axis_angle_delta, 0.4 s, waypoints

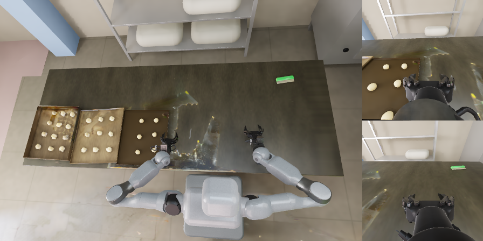R 545 -273 109, 82 8 -57, 9 -100 0, 88. L 486 312 107, 81 0 -59, -1 -100 -1, 88. Camera 5 -21 1725, 33 15 -93, 5 -99 -14

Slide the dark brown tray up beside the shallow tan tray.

right position: 0.0 0.0 0.0; rotation: 0.24 -0.05 -0.97 0.1; gripper: 8.9
left position: 0.1 -0.2 0.4; rotation: -0.27 -0.92 -0.30 0.5; gripper: 8.9
